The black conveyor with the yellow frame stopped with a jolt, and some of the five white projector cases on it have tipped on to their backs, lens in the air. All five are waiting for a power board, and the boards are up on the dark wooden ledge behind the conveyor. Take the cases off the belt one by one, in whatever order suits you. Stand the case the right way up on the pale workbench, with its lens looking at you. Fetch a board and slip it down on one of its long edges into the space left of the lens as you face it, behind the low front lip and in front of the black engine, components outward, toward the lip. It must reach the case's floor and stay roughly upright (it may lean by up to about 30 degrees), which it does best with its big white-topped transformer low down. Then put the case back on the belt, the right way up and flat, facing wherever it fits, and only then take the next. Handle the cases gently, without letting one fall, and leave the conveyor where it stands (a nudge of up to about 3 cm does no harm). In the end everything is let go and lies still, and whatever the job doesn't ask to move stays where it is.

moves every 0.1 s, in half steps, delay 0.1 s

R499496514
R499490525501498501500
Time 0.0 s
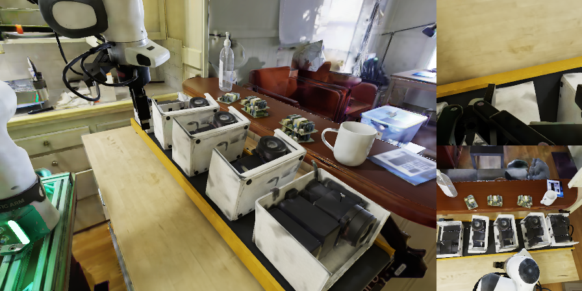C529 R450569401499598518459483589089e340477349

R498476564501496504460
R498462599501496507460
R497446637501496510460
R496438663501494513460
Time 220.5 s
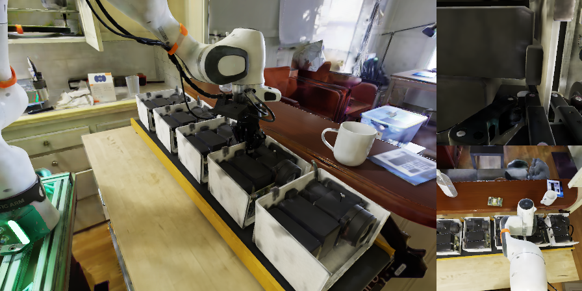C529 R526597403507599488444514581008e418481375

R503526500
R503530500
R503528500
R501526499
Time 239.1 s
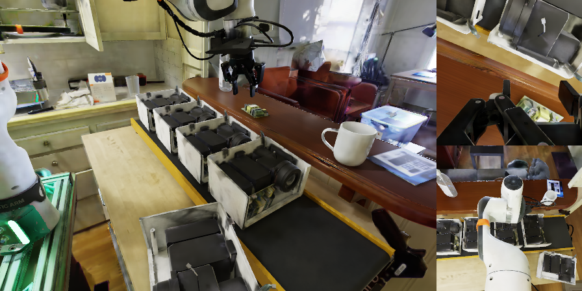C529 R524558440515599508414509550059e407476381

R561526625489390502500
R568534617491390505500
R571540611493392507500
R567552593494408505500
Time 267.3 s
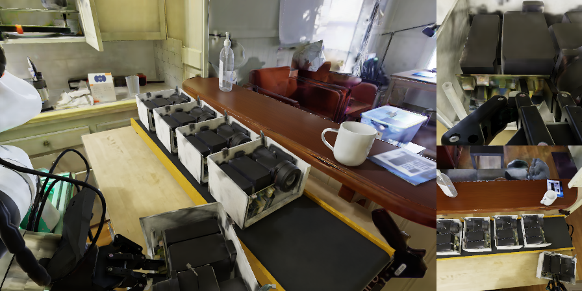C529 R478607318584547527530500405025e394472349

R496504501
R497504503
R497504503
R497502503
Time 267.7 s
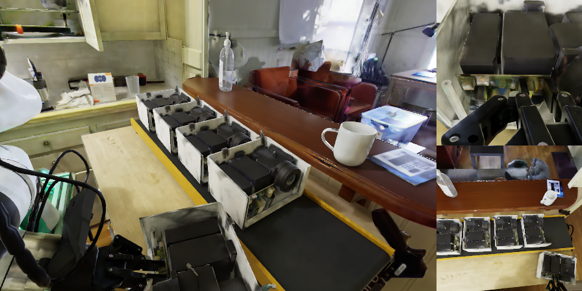C529 R478608317584547526531499405025e394472349

R497502503
R497502503
R497502503500500500514
R497502503500500500507
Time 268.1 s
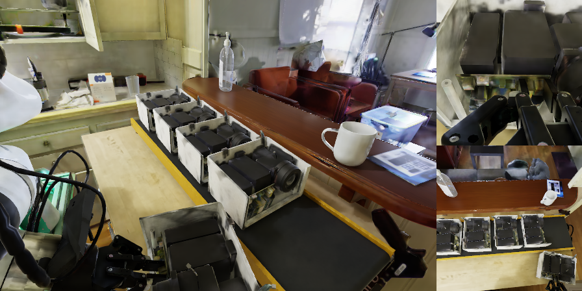C529 R478608317584547526531498405025e394472349

R497502503500500500507
hold
hold
hold
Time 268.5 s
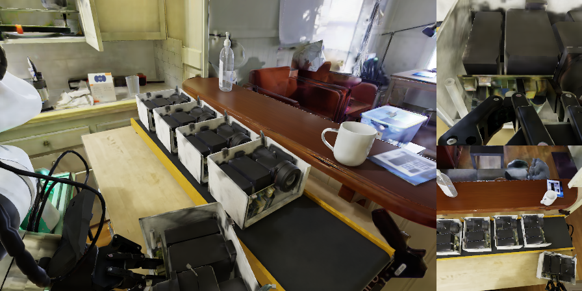C529 R477608318584547526531498405031e394472349

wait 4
R493490495
R486480494
R472460490497498503500
R460440488494494503500
R468426491484484512500
R482416492475474517500
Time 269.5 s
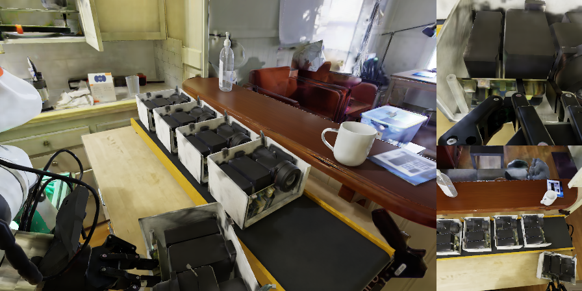C529 R475606316583549527533496406031e390471350

R514414501460460525500
R539418505450448531500
R569426508442440534500
R590434508437436535500
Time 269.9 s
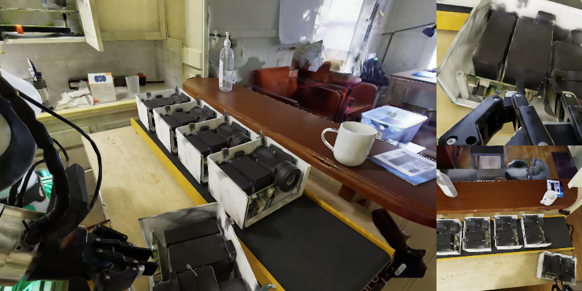C529 R475595316570563533554484417031e378468356

R609446507437432535500
R617454505437428535500
R625462501440424535500
R631468495443422535500
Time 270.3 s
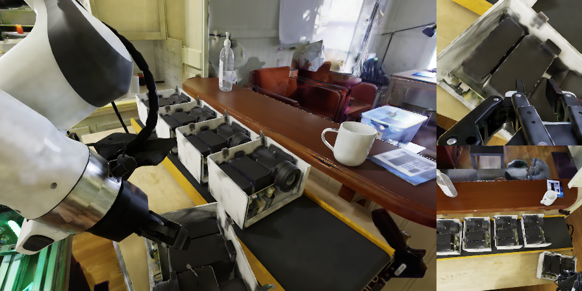C529 R489585319546583532583473451031e380468359

R625480495448422541500
R620488489449424546500
R606500486449428551500
R599510484446430557500
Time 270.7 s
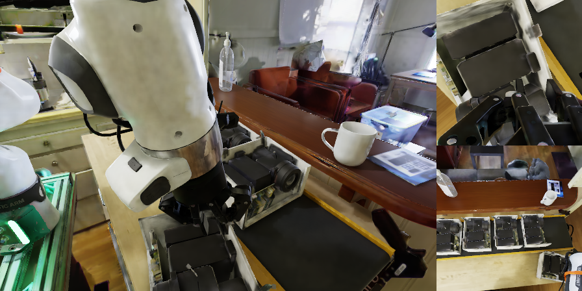C529 R504581320518596520598483496031e393471358

R579530483455446549500
R565546482464458541500
R543550482476476527500
R528546480485488516500
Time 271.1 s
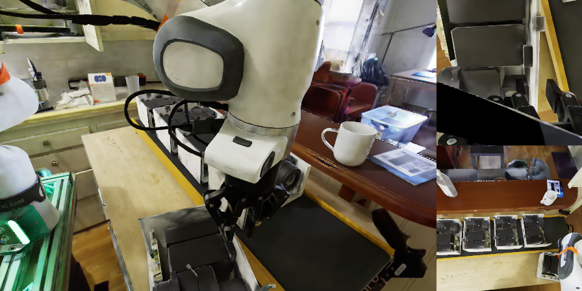C529 R512585320492600502596507526031e410477356

R518524484490496507500
R513504488493498504500
R515490489493498501500
R515486489492498500500
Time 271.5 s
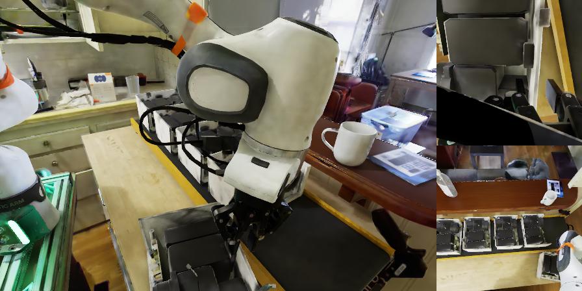C529 R513591319487599499595513529031e416480356

R512488489493498501500
R510490491493498501500
R509492495494500503500
R507496499
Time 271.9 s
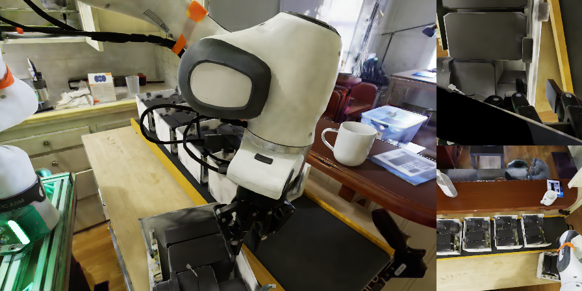C529 R514590318487599497595513530031e416480356

R504500502
R503502503
hold
hold
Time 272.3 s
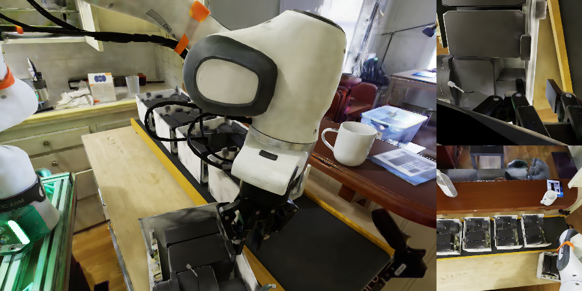C529 R515590318486599496595514529031e417480356

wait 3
R496520498500498497500
R496540498
R493562498
R492576497
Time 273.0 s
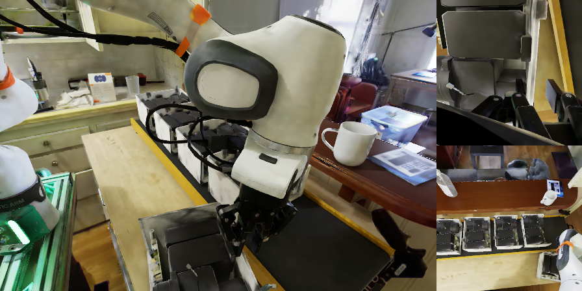C529 R515592318486599496595515529031e418481356

R493560498500498497481
R496538498502498496481
R500516500500498494484
R500504500500498494495
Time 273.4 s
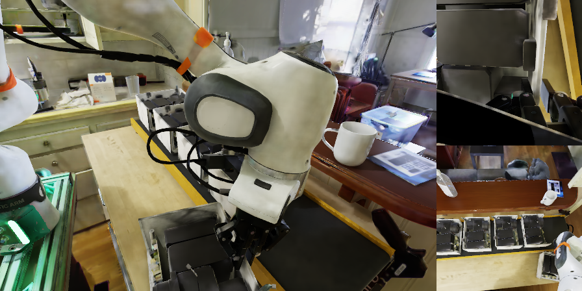C529 R514600317485599496594516529015e420483355

R499502501500498494500
R499502501
hold
R494498503
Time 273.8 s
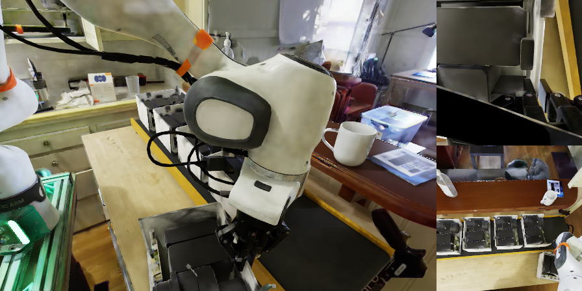C529 R515601317486599495595515529013e420483355

R494496503
R496494504
R497494503
R497508503
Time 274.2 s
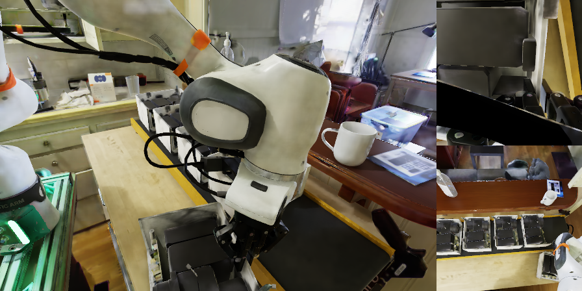C529 R514600317487599495595514529013e420482355

R497524500
R497538500
R497546500
R500544497
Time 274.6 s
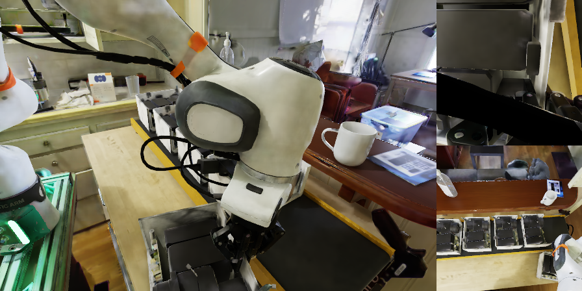C529 R513602317488599495595513530013e419482355

R500544497
R503534497
R504526496
R506518497
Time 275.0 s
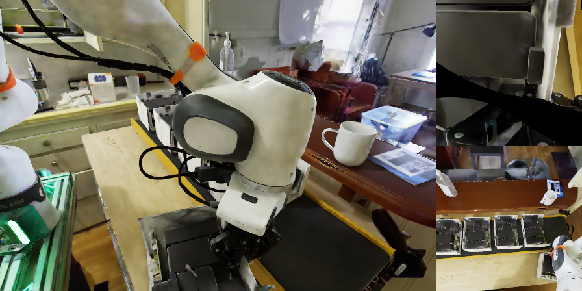C529 R512606318488599495594513530013e420483355

R507516496
R507514496
R507514496
R507510496
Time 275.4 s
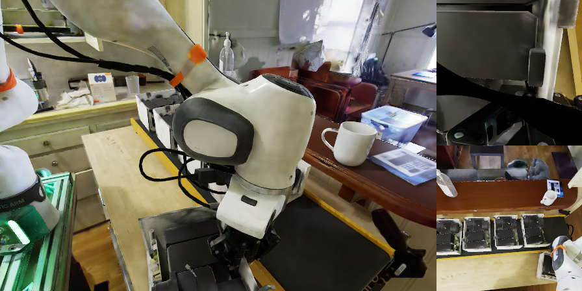C529 R512607317488599495594513530013e420483355

R509506498
R510500499
R507496502
R504494502
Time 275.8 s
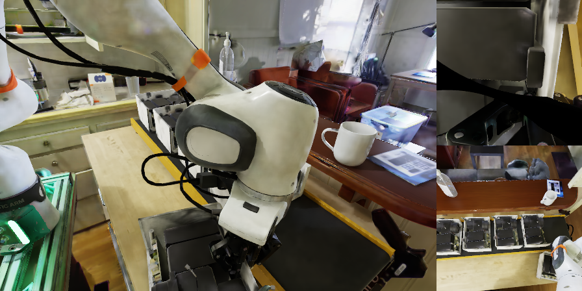C529 R513609317487599495595513530013e422484355

R500494503
R497496503
R497496503
R497496503
R497496503
R497498503
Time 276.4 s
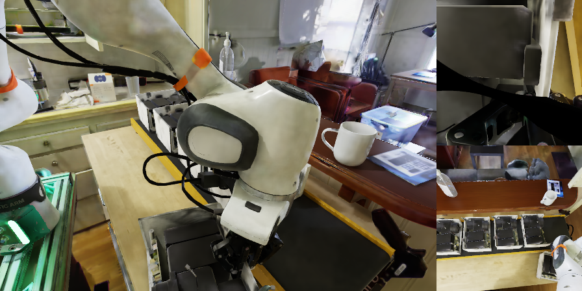C529 R513608317488599495595513530013e422484355

R497498503
hold
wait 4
R499498501500500500488
R499498501500500500488
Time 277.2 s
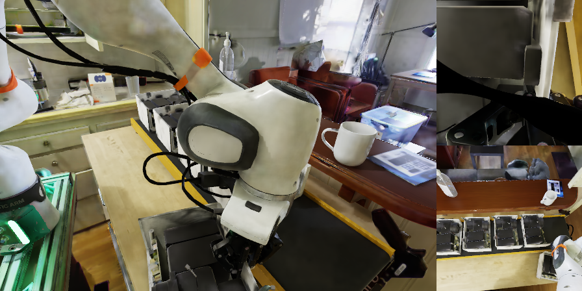C529 R513608317487599496595514530012e422484355

R499498501500500500489
R501498501501500499493
R501498501501500499493
R501498501501500499493
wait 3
